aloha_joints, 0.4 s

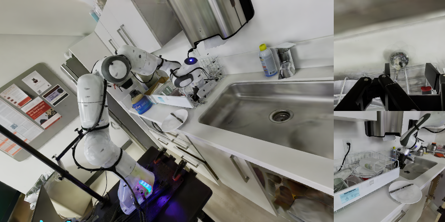R joints -7 36 10 -109 36 146 -106, 643 97 61, 8 42 -90, -97 24 2, 56. Camera 82 -744 615, 31 85 -43, 66 -51 -55
[-0.118, 0.624, 0.183, -1.900, 0.625, 2.540, -1.843, 0.63]

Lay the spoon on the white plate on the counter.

[-0.090, 0.713, 0.193, -1.845, 0.627, 2.597, -1.841, 0.64]
